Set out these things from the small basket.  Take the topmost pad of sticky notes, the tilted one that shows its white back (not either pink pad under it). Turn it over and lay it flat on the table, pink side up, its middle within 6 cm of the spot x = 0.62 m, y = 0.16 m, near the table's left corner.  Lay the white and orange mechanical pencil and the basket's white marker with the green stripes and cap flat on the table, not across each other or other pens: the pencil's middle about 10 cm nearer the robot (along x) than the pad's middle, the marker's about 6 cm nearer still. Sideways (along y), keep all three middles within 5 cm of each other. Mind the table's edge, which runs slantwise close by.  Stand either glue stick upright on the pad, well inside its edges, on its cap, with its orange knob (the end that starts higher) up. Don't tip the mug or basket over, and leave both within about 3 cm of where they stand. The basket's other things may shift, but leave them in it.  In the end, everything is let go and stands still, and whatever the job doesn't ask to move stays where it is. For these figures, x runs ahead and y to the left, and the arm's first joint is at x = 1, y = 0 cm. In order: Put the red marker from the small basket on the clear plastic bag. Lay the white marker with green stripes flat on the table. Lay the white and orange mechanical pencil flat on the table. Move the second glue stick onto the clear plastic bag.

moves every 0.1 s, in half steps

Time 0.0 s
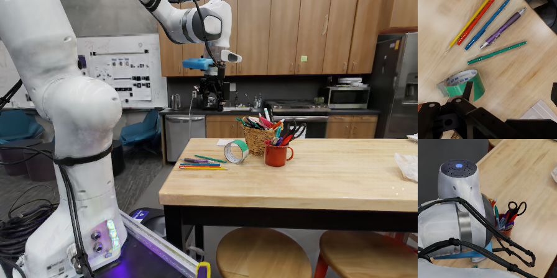C516 R501536449491599506441489580089e428435361

R508496506496492494460
R518490512492484490460
R537482527487466476460
R557474542479452465460
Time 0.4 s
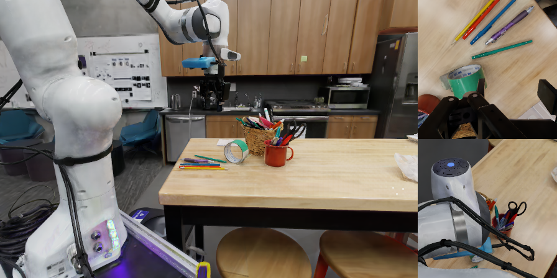C516 R503535450497600502434497575060e428435362

R578470560473436455460
R592468575467424447462
R602474585464416443472
R606480589462412441483
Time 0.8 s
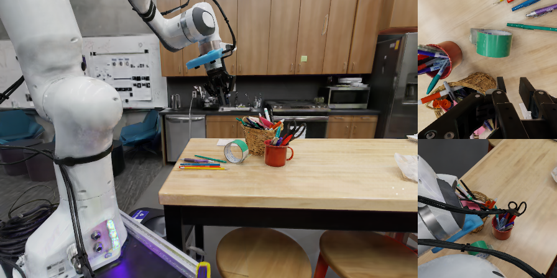C516 R515530458527596490414529543020e432436369

R606490589462412441493
R606494587460412441500
R594500579463420447500
R584502572467428453500
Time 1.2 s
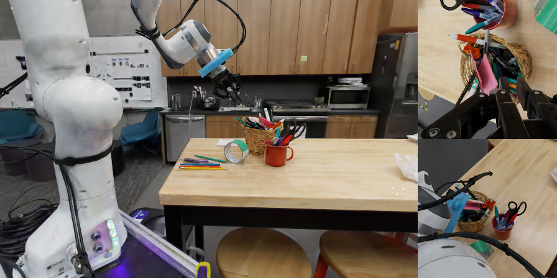C516 R529530469559580491419559497017e436437376

R564502558475444465500
R551500545481458475500
R535496529488474486500
R527492521494486492500
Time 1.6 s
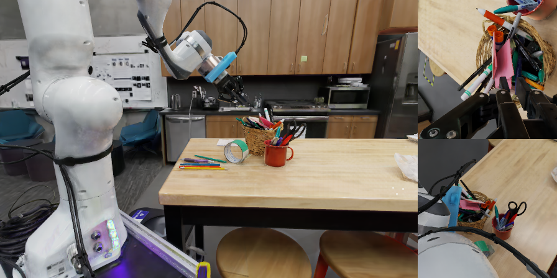C516 R535531474570572497430567477017e439438380

R522490515498492496500
R518488512498494496500
R516490510500494496500
R516492510
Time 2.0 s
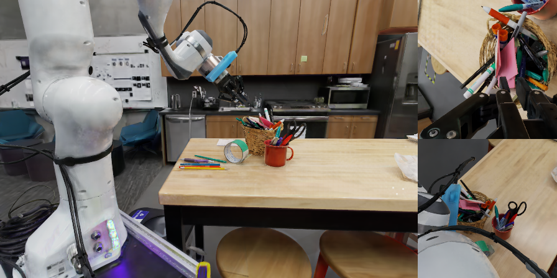C516 R536530475571571498431568475017e440438380

R514496508
R510498504
R506500504
hold
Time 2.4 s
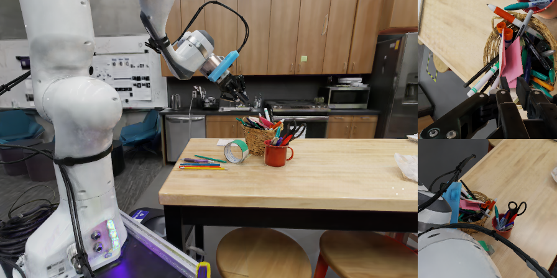C516 R537530476571570499432568474017e440438380

hold
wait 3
R510510496
R520522497500502500500
R532536495
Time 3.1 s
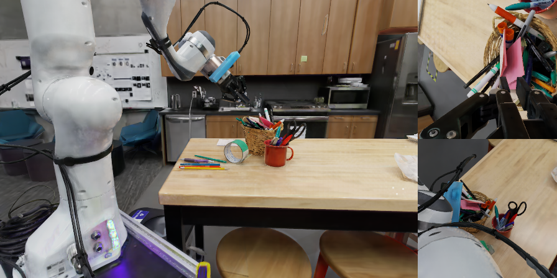C516 R539531476571570499432568473017e441439381

R542546495500506502500
R546552497502508500500
R548552499504508500500
R546550503504506500500
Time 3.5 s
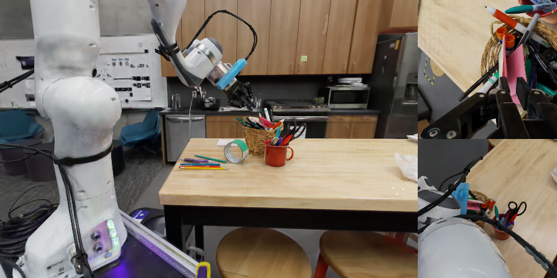C516 R545539474571571497431568473017e446441385

R544546503504506500500
R542538505504506500500
R540534505504506498500
R536528507504504498500
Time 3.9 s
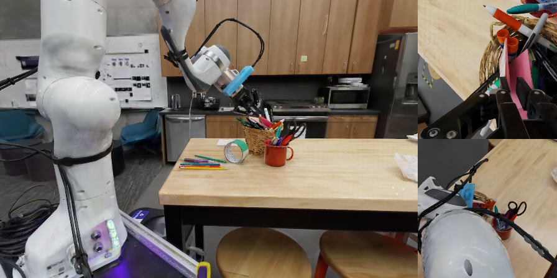C516 R551545474571571496431567474017e451443389

R534526507504504498500
R530524505506504500500
R528522505506504500500
R520514505506504498500
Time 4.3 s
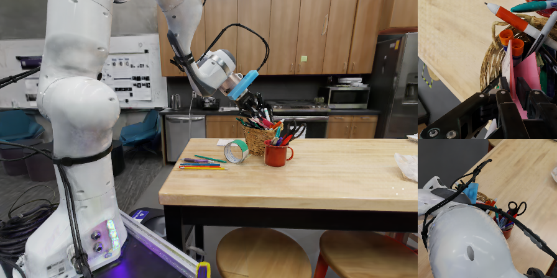C516 R556548474571571496431567474017e454445391

R512508504504504498500
R504502506
R500500506
R498498504
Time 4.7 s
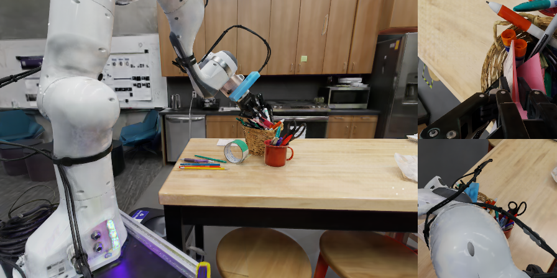C516 R557549474571571496431568474017e455446392

R498498504
hold
hold
hold
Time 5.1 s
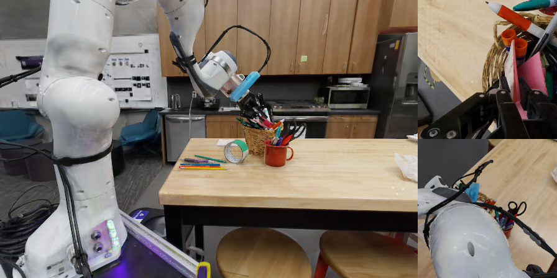C516 R557549474571570496431568476017e455446392

hold
hold
hold
hold
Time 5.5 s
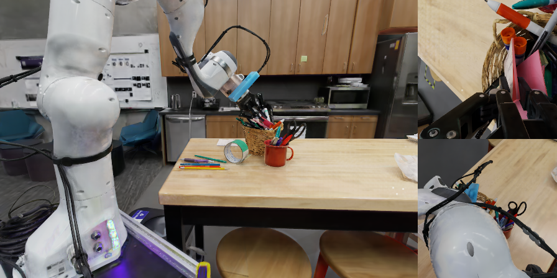C516 R557549475571570496431568476017e455446392

hold
hold
R500500498500500500483
R500500498500500500483
R500500498500500500486
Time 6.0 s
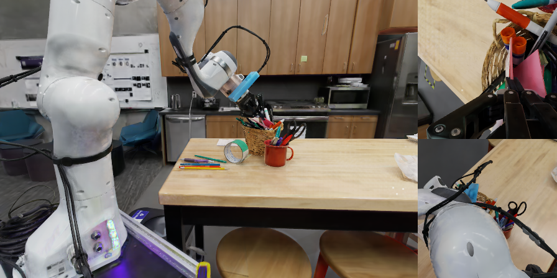C516 R557549475571570496431568476003e455446392

hold
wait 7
R492488498
R482476500
R470460499
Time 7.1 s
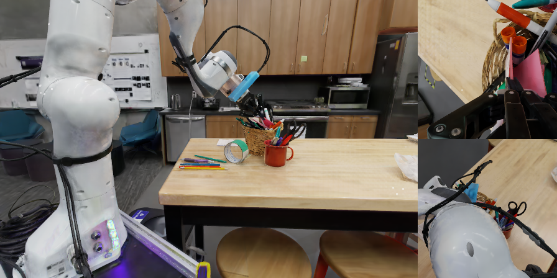C516 R557548475571570497431569476002e454446392

R458442499
R448418495
R438402490
R434392484
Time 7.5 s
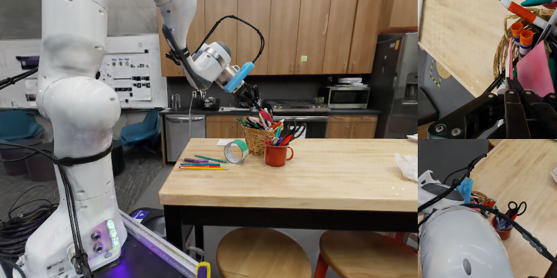C516 R552537477572569497432570478002e450443388

R434388482496500506498
R443408478496500506498
R451428479496498506498
R463462479496498506498
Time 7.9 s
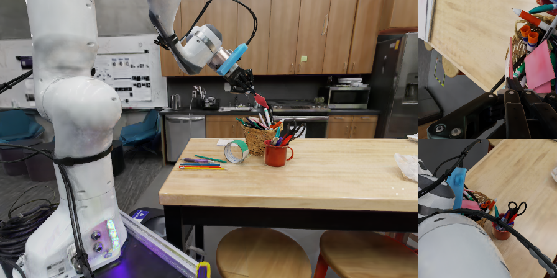C516 R547522477573568498433571478002e443439383

R473488481494498508498
R478502483494500508498
R480506485496500508498
R480504487496498508498
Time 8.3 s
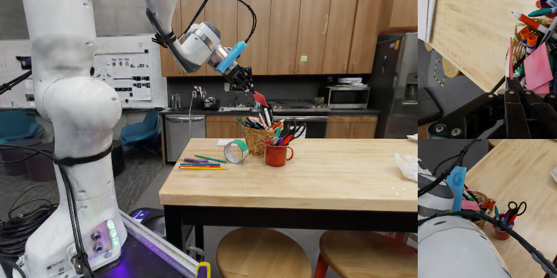C516 R546522476573569497433570478002e442439381

R480502489496498506498
R484498492
R488496492
R492496494
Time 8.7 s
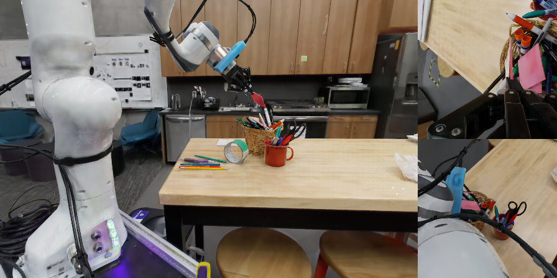C516 R544522475571570496431569476002e441439380

R496498496
hold
hold
hold
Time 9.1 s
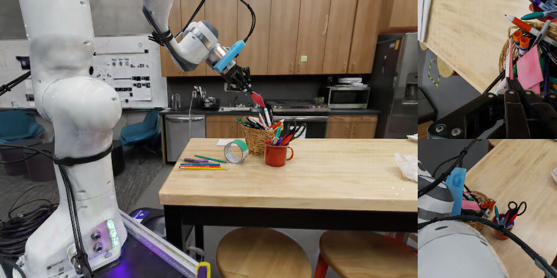C516 R543522475571570496431568476002e441438380

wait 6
R494504510506506508498
R486508516512512514498
R465514533521522529498
R453516547529530539498
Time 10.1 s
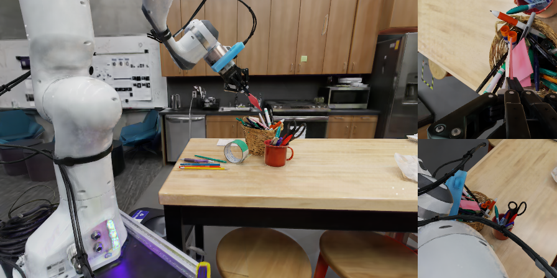C516 R539524476563577497423563487002e441438380

R434524564541540553498
R426530576548548563498
R424538584552554569498
R424544586554558571498
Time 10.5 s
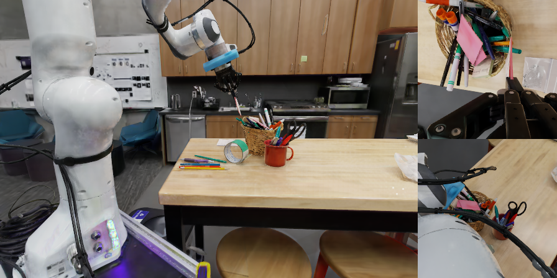C516 R525528486534594507407532520002e442439382

R428552584554560573498
R432556582554562573498
R440564578556564574498
R448572573556566572498
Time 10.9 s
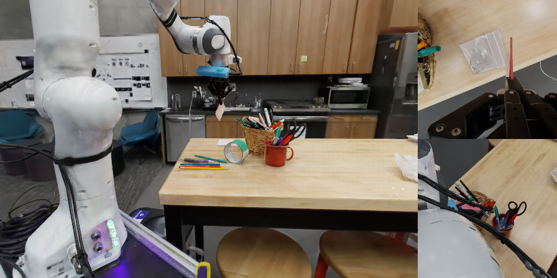C516 R511535497502596527412489547002e444440385

R456588561556566572498
R465594547552560565498
R485576528537546547498
R491580522535544543498
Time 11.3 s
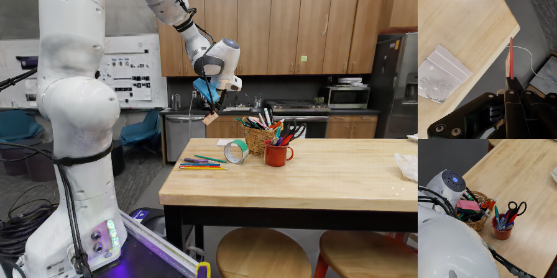C516 R500548506478579557445442559002e448443389

R502558516525534531498
R495568520529538537498
R504556512521532527498
R504570512521532529498
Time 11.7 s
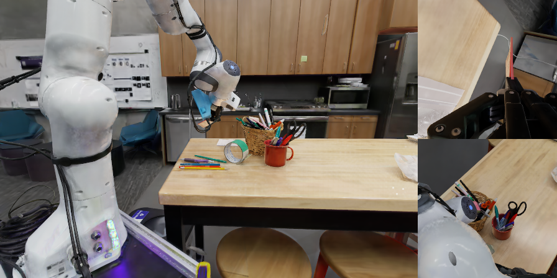C516 R496556510474564572468424556002e453445393

R502580512521532531498
R506584506515524524498
R510584500510516514498
R516570496504508506498
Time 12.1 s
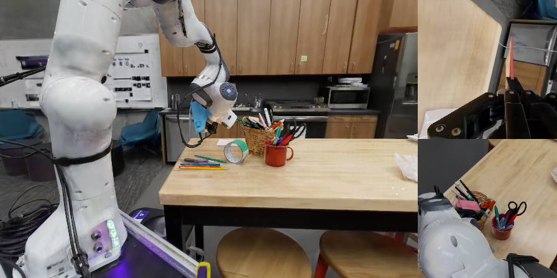C516 R494565512475555579483417553002e457449396

R520554499502506502498
R520532501
R522518503
R522510501
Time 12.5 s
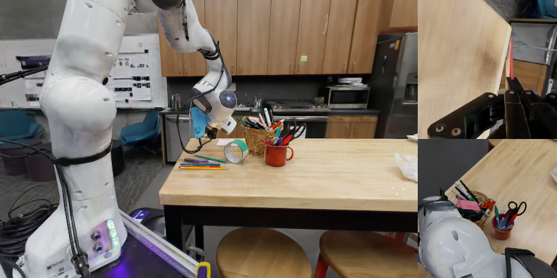C516 R494571512475554580484416552002e460451399

R520508501
R520510499
R520510499
R518510496
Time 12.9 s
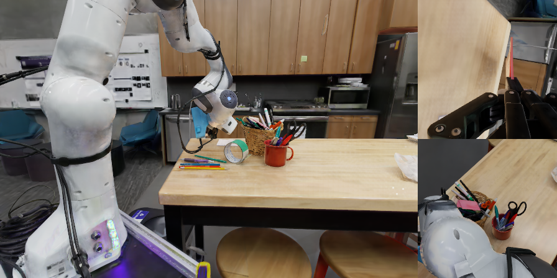C516 R496571512476554581485416552002e461452399

R512510498
R506508500
R502504502
hold
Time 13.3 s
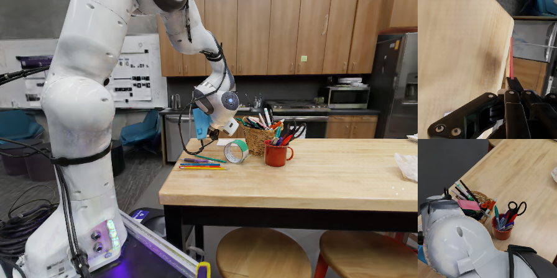C516 R497572512476554581485416552002e462452399

hold
hold
hold
R498506492492500498524
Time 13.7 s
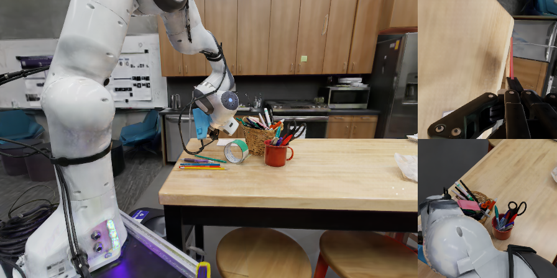C516 R497572512477554581485416552003e462452399

R496514486484500496524
R495520476476500495521
R493522468470498495512
R495518460468498493500
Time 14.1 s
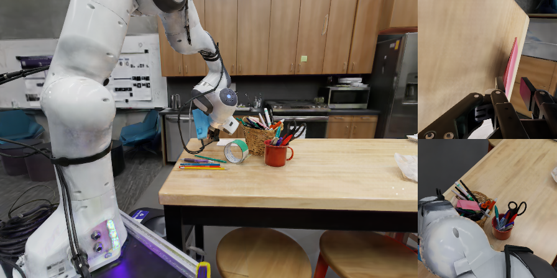C516 R498575510479561576483421559026e461452399

R499512454466498493500
R501476448462498493500
R504444442460500491500
R502414442460502491500
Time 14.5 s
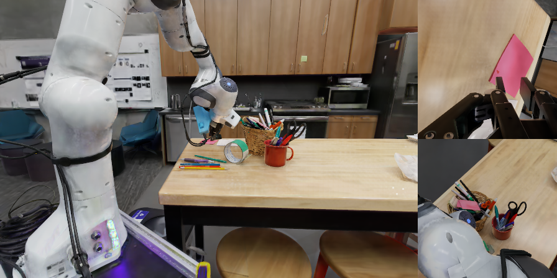C516 R501575505481576563478435572026e458450398

R496396442460502491500
R490410444468502493500
R485430448474504495500
R483464452480502499500
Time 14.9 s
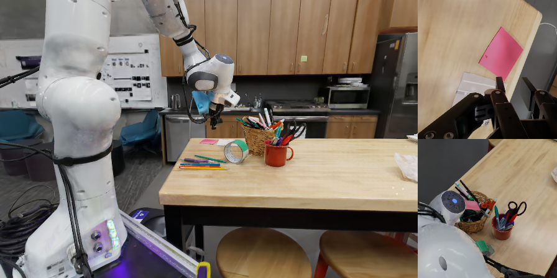C516 R502561502487584553475446580026e450444392

R483488456486502504500
R483502462488500506500
R485506468490500506500
R485504472492500506500
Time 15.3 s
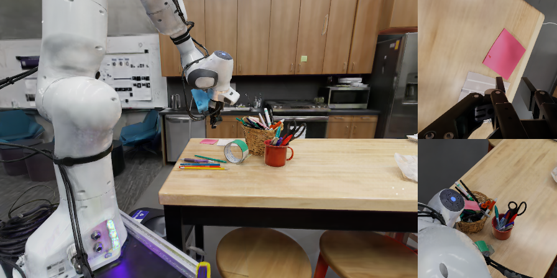C516 R502560500487585551475448582026e448443391

R485502474492500504500
R487498478494500504500
R488496484
R492494492
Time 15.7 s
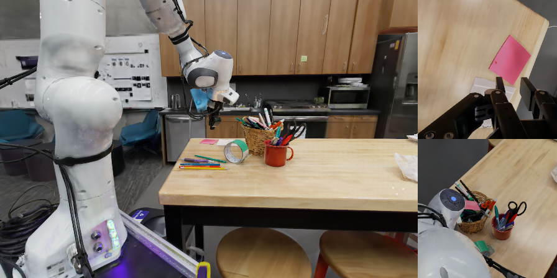C516 R500561497486587548476450583026e448443390

R498496496
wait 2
R502504502
R502504504
R502502504
R502502504
R502502504
R502502504
R502502504
R508494502500490492500
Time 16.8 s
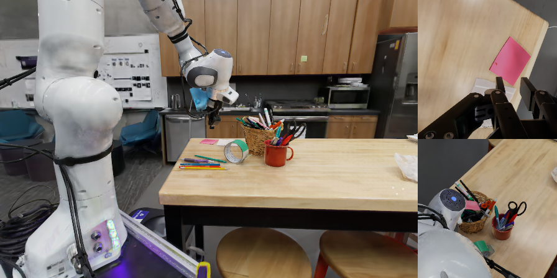C516 R500560496486587548476450583026e447442389

R514488502500482484500
R530470499501464470500
R546452497501448456500
R574430492506430440500
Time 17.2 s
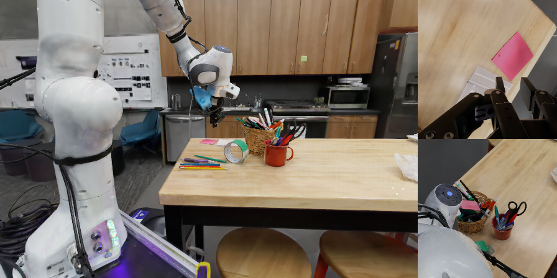C516 R504557496490589544454456577026e447442388

R594416487508418430500
R621410481514412426500
R641410476518412426500
R657420472522418433500
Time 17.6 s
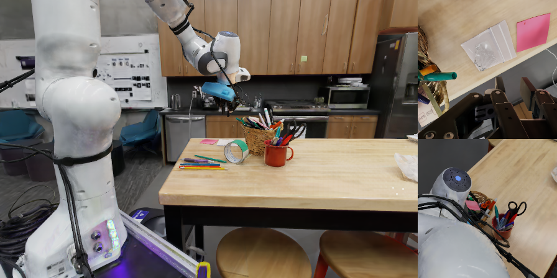C516 R520545493502588548414477546026e446441385

R663428474524426441500
R665438480527434451500
R666446487529440459500
R658456494529446465500
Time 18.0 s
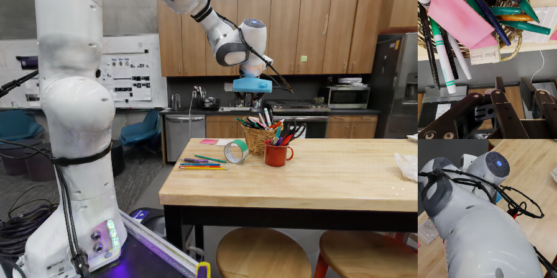C516 R544535487506580559401497513026e452442384

R650464500527452471500
R620472509523462477500
R594478517520472483500
R557486524516482488500
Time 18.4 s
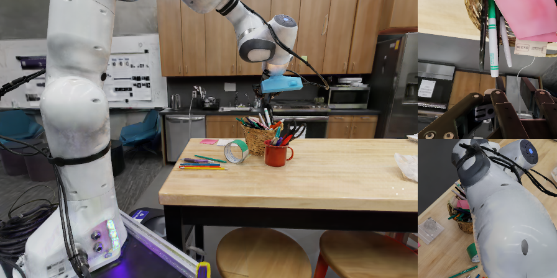C516 R560531484502575566400507496026e460446385

R533490525512488492500
R519490523510492494500
R514490518508496496500
R512490514508496496500
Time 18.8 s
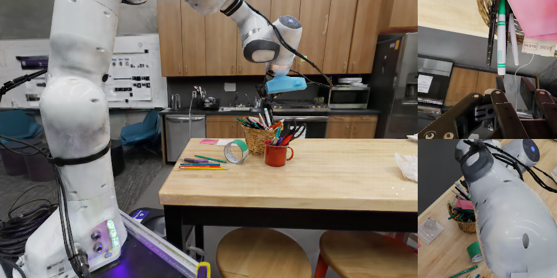C516 R562531485502574567401509493026e463447386

R512492514508498498500
R510494512506498498500
R508498508
R504500502
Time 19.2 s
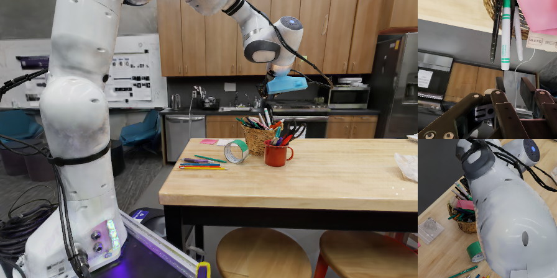C516 R563530487502572569401510492026e464447387

R502500500
hold
hold
hold
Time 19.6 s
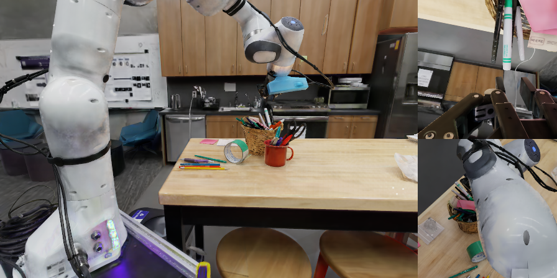C516 R563530487502572570401510492026e464448387

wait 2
R498512512
R499526526
R501546542
R504560556500500500500
R510560556
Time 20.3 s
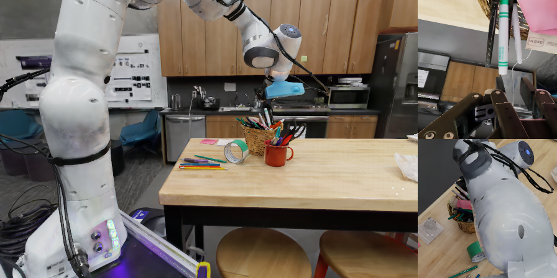C516 R561536492499572570401508491026e466450389

R513554552
R515540544
R515530536498502494500
R513518526500502494500
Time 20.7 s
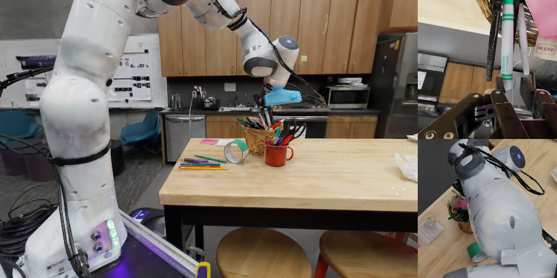C516 R562542498498572570401508490026e470454392

R512510518500502494500
R510504510498504494500
R510502508498504494500
R508502508498504494500
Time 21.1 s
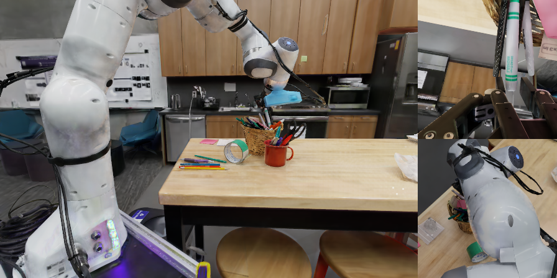C516 R563542499500571570401509490026e471455393

R504504506
R502504504
R502504500
R504502496
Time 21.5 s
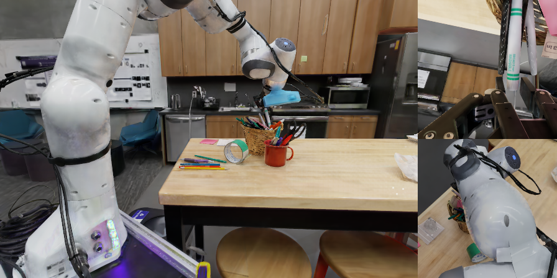C516 R563543500501572570401511491026e471455394

R504500494
R502500496
hold
hold
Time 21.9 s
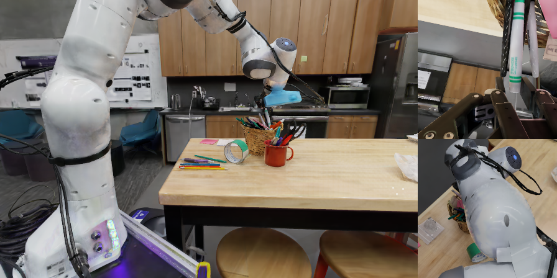C516 R564543499502572569401511491026e471455394

hold
hold
hold
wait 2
R498498500500500502474
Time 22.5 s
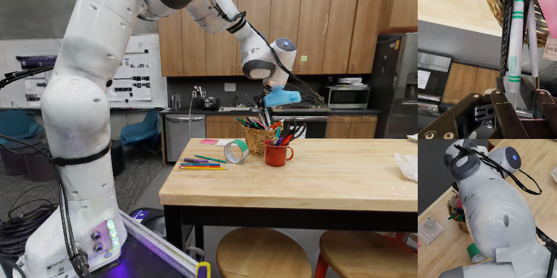C516 R563543499502572569401511491024e471455394

R498498500500500502474
R498498500500500502477
R498498500500500502487
R498498500500500502488
